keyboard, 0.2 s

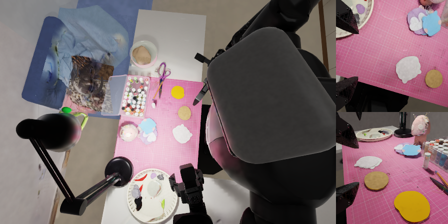R 140 783 200, -49 58 -65, 34 82 47, 69. L 71 755 -131, -8 94 34, 97 0 23, 84. Camera 882, 0 98 19, 100 0 0

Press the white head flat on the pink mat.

R> r3 w7 e1 z16
